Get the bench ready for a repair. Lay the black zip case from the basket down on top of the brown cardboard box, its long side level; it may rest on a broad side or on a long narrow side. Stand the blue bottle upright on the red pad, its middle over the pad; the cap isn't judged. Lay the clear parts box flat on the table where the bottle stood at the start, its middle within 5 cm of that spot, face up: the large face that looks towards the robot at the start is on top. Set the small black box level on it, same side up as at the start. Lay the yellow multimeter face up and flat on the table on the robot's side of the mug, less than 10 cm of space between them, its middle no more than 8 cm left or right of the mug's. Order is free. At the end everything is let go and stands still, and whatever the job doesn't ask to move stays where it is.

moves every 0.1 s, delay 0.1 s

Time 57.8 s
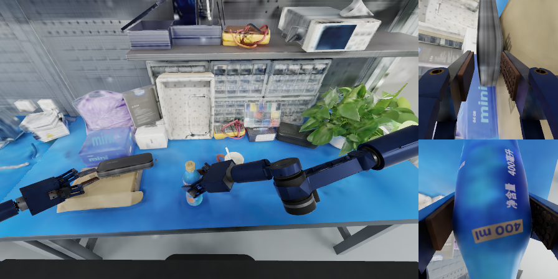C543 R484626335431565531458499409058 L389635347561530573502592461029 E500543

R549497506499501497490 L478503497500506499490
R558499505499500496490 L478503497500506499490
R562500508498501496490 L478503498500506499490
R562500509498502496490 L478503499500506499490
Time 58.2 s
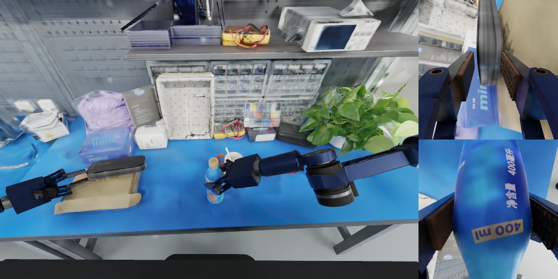C543 R506625337434569529459500409058 L380636347569528567501592461029 E500543

R562499513499501497490 L478502499501505499490
R562499515 L478502499501504499490
R562499520 L483502500500503499490
R561500523499502499490 L487502500500503500490
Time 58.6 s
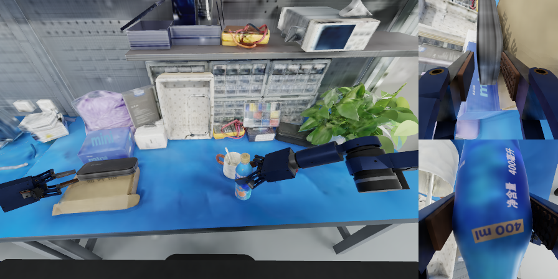C543 R531625342436571528460500408058 L371636346573526563500592461029 E500543

R559499527 L493501500
R556497531500503502490
R553498534501503503490
R552498536501502503490
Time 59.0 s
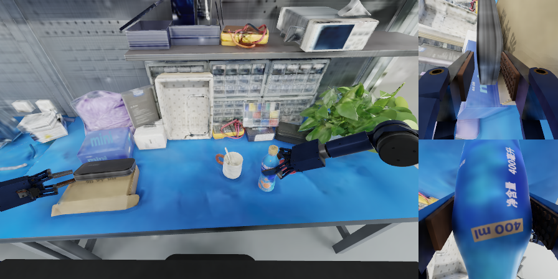C543 R555625353435571529460500408058 L370636346574526562499592461029 E500543

R551498536501502504490
R550498537501502504490
R549499535500502504490
R546499534500502504490
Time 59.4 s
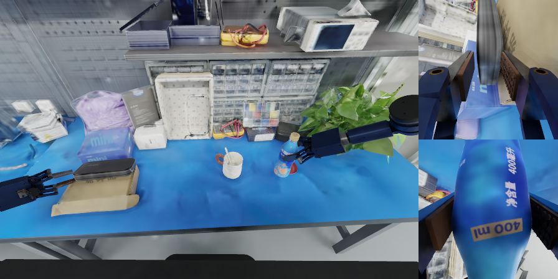C543 R576624369432566531459501409058 L370636346574526562499592461029 E500543

R536503527
R527506520501501501490
R516511512
R510516507
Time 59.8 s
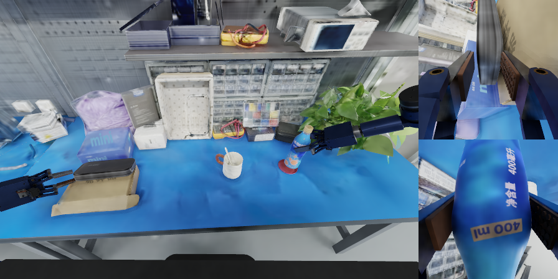C543 R589626378431564533457501410058 L370636346574526562499592461029 E500543

R503516502
R501513501
R500507500
R500502500
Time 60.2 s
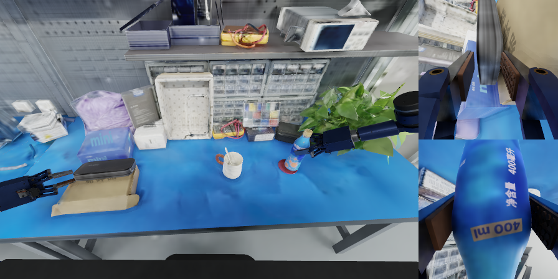C543 R590632378431565532458500409058 L370636346574526562499592461029 E500543

R500501500
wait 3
R501500500 L500501500
R501499499 L500502499
L499503499500500500514
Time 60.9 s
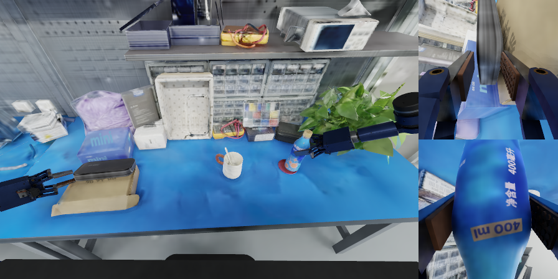C543 R590632378431565532458500409058 L370637346574526562500592461029 E500543

L499503499500500500509
R501500500500500501514 L495502496500500500508
R502499499500500501507 L491501493
R503498499500500500517 L489501491
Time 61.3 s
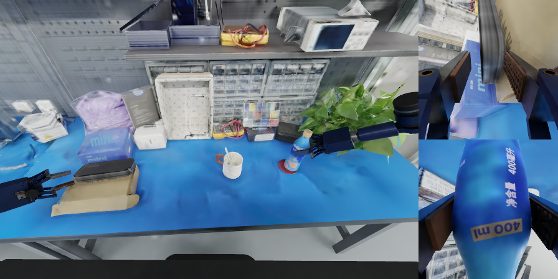C543 R590631378430564533458500409063 L367637345574526562499592462037 E500543

R503497499500500500512 L489501491
R506494497500500500509 L486501489499503504492
R510491495 L483501488499506506492
R515487494 L481503488499508508482
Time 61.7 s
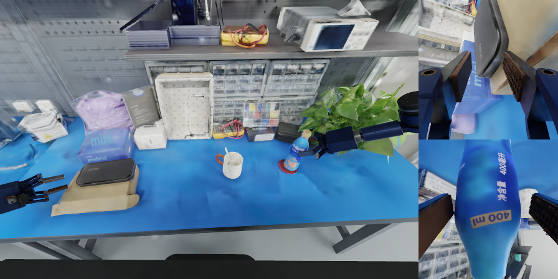C543 R592629377430564532458500409074 L362638340576530558494592461030 E500543

R518484493 L483507486498509510488
R520481492 L489515488498509510485
R521479491 L495522489499508509493
R519477493 L500526490499507507492
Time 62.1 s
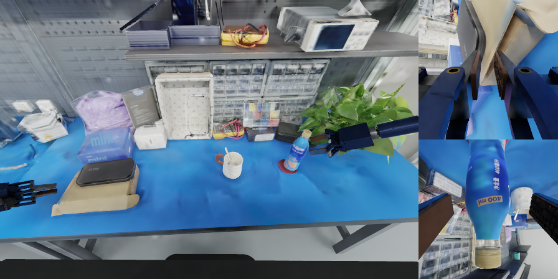C543 R600622373431564532458500409074 L357643334578542547475589461010 E500543

R517475494500500499500 L501527490499507507500
R514472495499500497500 L501521492499506505491
R511468497499500496500 L501514495499504504495
R506464499499500495500 L501507498
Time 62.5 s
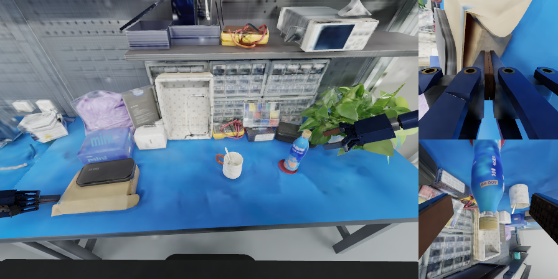C543 R606610370433568530458499409074 L357652331577550540465586462000 E500543

R503463500498500495500
R498466502498501496500
R495471504498502497500
R492478505497504499500
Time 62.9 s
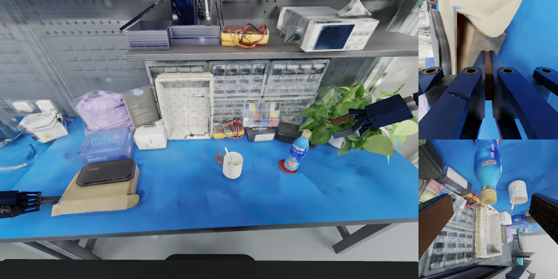C543 R606597371438573529455498411074 L357653331577550540464585462000 E500543

R490483506496506500500
R488490507496507502500
R486494508496508503500
R482499509494511505500
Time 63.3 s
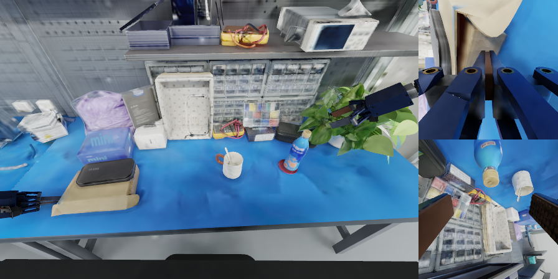C543 R602592374440574531445490417074 L357653331577550540464585462000 E500543

R479502511494513506500
R477506512493515507500
R476507513493516508500
R477507513493515507500
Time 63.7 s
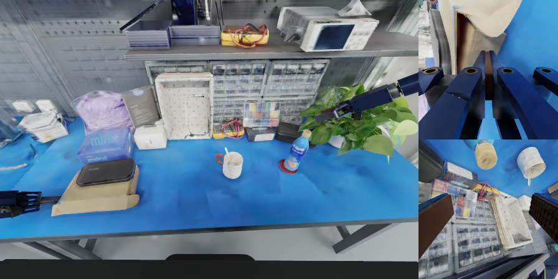C543 R593592380441571538429476434074 L357653331577550540464585462000 E500543

R477507512492515507500
R479507510494513506500
R481506509495511505500
R485505507495509505500
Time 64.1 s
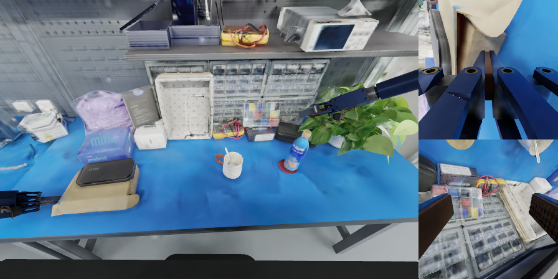C543 R584595385443569544419462454074 L357653331577550539464585462000 E500543

R488504505496507504500
R493503503498504502500
R496502501499502501500
R498502501
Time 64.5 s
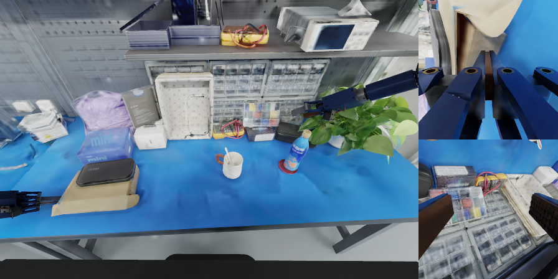C543 R581596387443568546418457462074 L357653331577550540464585462000 E500543

hold
hold
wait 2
L503501502
L506501503
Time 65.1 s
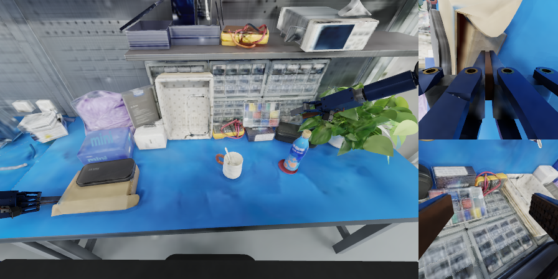C543 R580596387443568546418457462074 L358653331577550539464585462000 E500543

L507500504
L507500504
L506500504
L506499503
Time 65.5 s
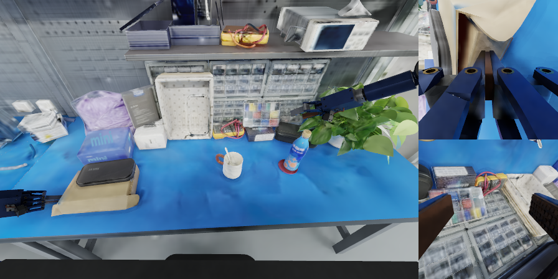C543 R580596387443568546418457462074 L361653332577550539464585462000 E500543

L507499503
L507500504
L506500504
L506500503
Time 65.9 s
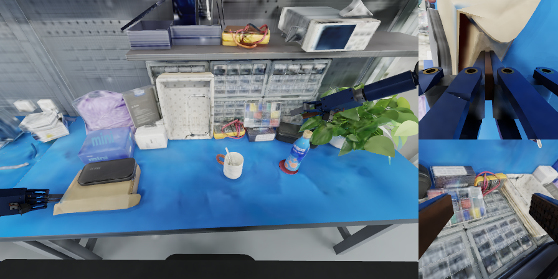C543 R580596387443568546418457462074 L362653334577551539463585462000 E500543

L504500501
hold
hold
hold
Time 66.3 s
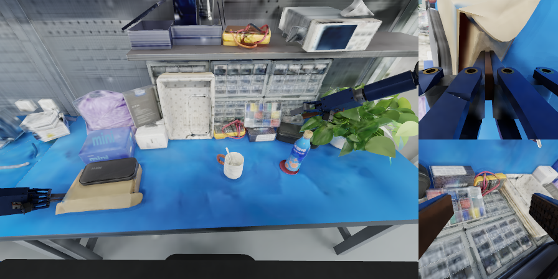C543 R580596387443568546418457462074 L364653334577551539463585462000 E500543

hold
L496497498
L492493496
L488489497
L485485498
L489481509501500501500
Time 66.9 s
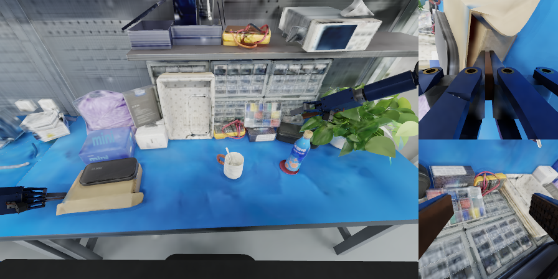C543 R580596387443568546418457462074 L360648333578549539465586462000 E500543

L494479519502501502500
L499471530503502504500
L501465538504502505500
L511465538504502505514
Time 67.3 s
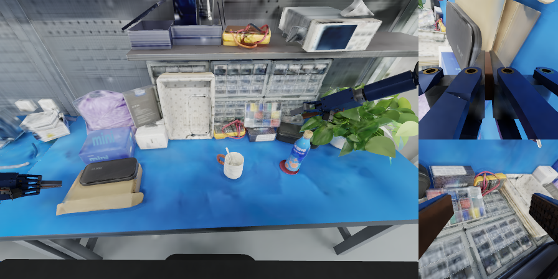C543 R580596387443568546418457462074 L359637345576552539460585466000 E500543

L521467534504503506506
L535468530505504507508
L546470528505504508500
L554469528505504509509
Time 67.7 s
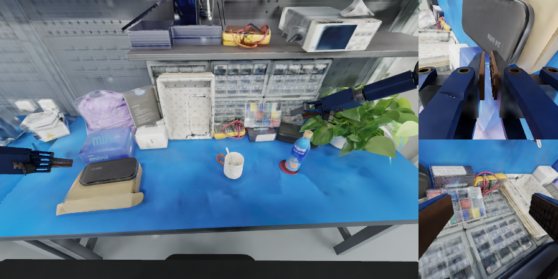C543 R580596387443568546418457462074 L373625357572558539449581472006 E500543

L557467528505504510509
L559466528505505510513
L560467528506506510509
L562469527507506509512
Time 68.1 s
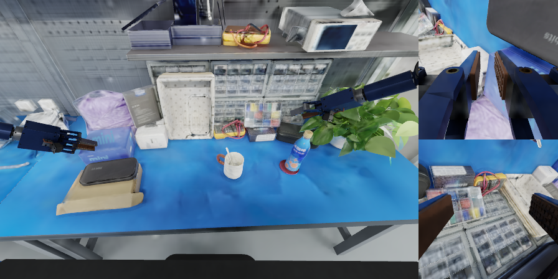C543 R580596387443568546418457462074 L396613368564567538435573479020 E500543

L564471526507506509508
L566475522507505509512
L568477520507506509509
L570482517507506509512
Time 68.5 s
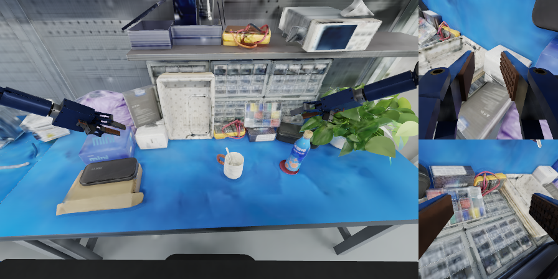C543 R580596387443568546418457462074 L423603378557572540425565489033 E500543

L571484516508506508508
L573488511507506507511
L573492508507506507507
L573496505508506507510
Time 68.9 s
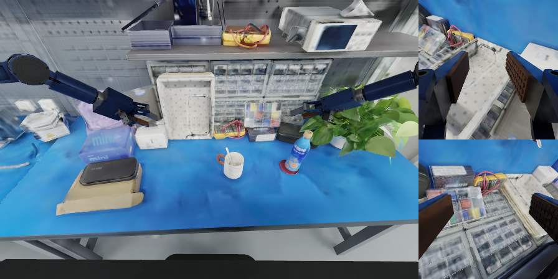C543 R580596387443568546418457462074 L452598383551574544418557500044 E500543

L574499503507505506507
L574502500507505506510
L574504498508506506507
L574505498507506505510
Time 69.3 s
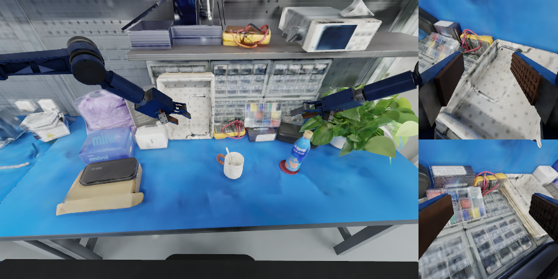C543 R580596387443568546418457462074 L482599385547573549413549511054 E500543

L574505498507505505507
L574506497507505506510
L574506497507505506507
L571505497507505505510
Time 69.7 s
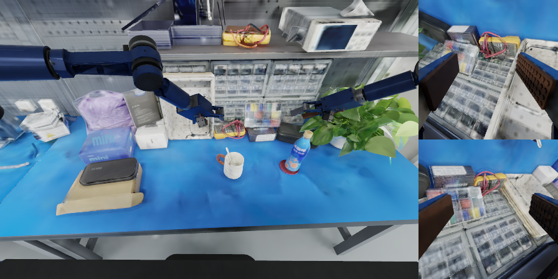C543 R580596387443568546418457462074 L513601385545572554411540521064 E500543

L568505496507505505507
L555505497505503504508
L545505497504503503505
L530503498503502502505
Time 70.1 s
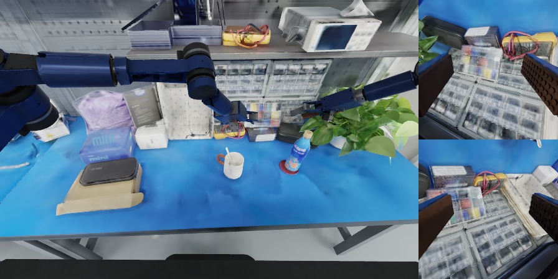C543 R580596387443568546418457462074 L536603385543570557410533529072 E500543

L518502498
L508501499
L502501500
hold
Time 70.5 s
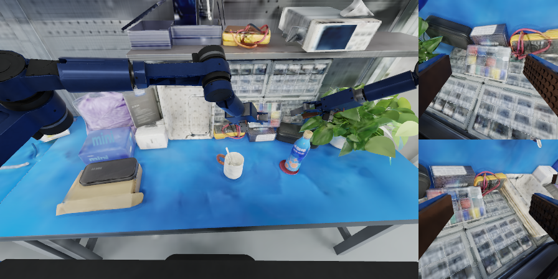C543 R580596387443568546418457462074 L540603385543569558410532529073 E500543

hold
B505498500
B509497500
B514495500
B517493500
B518493500
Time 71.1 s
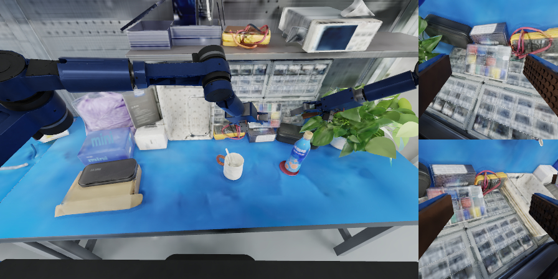C543 R579596388443568546418457462074 L539603385543569558410532529073 E500543

B518492500
B518493500
B518493500
B518493500
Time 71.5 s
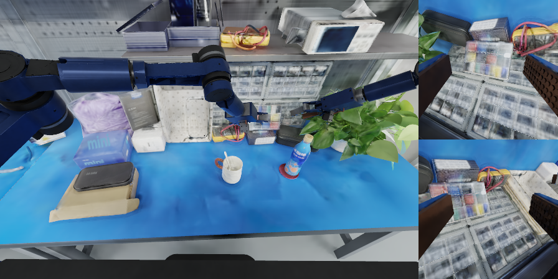C543 R584594387443568546418457462074 L544601384543569558410532529073 E500543

B518493500
B518492500
B518492500
B518492500
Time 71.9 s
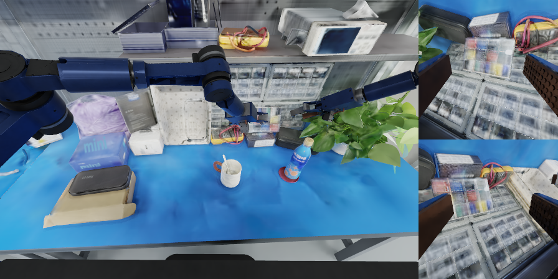C542 R583594387444568546418457463074 L543601385544569558410532530073 E500543

B518493500
B517493500
B517493500
B517493500
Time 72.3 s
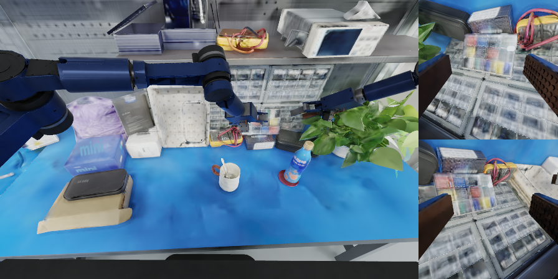C543 R583595385444568546418457463074 L543602383544569558410532530073 E500543

B518493500
B518493500
B518492500
B518492500
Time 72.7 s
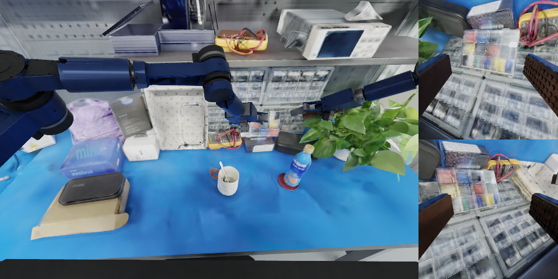C542 R579598390443568546418457462074 L539605388543569558410532530073 E500543

B518492500
B518493500
B518493500
B518493500
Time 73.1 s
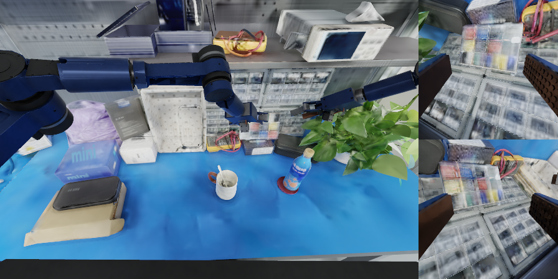C543 R580595387443568546418457462074 L540602384543569558410532529073 E500543

B518493500
B518493500
B518493500
B513494500
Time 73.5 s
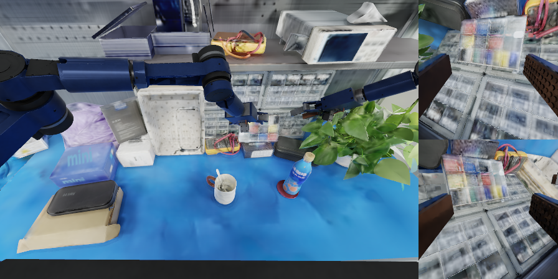C543 R580597387443568546418457462074 L540604385543569558410532530073 E500543

B509496500
B504497500
hold
hold
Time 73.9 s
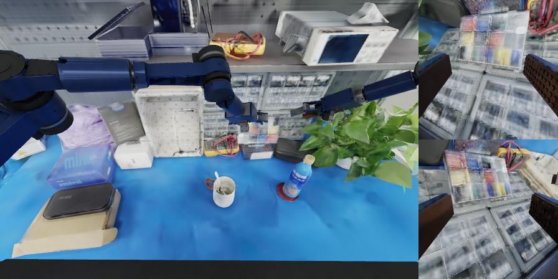C543 R582595384444568546418457463074 L542602382544569558410532530073 E500543

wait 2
R500504501 L500503502
R500508503 L499507503501501500500
R499519507 L498516508502501499500
R498527511500500501500 L497523512502500498500
R497535512500501502495 L496530515502500497495
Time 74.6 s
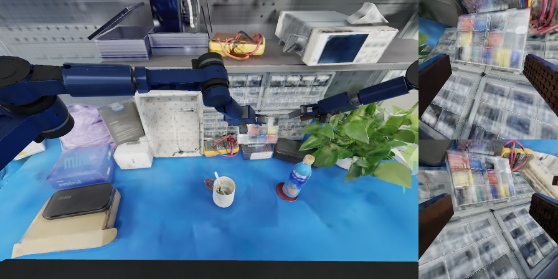C543 R581602387443568547418457462074 L541608385545567559411532532073 E500543

R497540514500501502495 L496534517503501497495
R497542514500500502495 L495535518503501497495
R497541514500501502495 L495534518502500497495
R497534515499501501495 L497528518501500498495
